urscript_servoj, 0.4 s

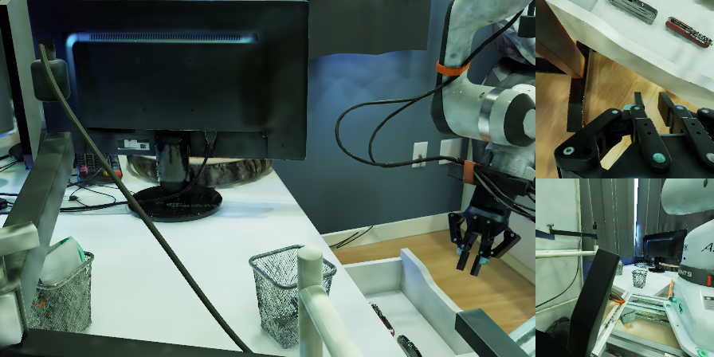R joints -21 41 -16 -134 56 139 -2, 299 -185 -32, -4 47 -88, 100 7 0, 24. Camera -189 719 514, 71 -60 -36, -65 -76 0
servoj([-0.3626, 0.7099, -0.2738, -2.3451, 0.9688, 2.4331, -0.0294])
rq_move(186)

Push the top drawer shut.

servoj([-0.3985, 0.8959, -0.1700, -2.2284, 1.1134, 2.5084, -0.0837])
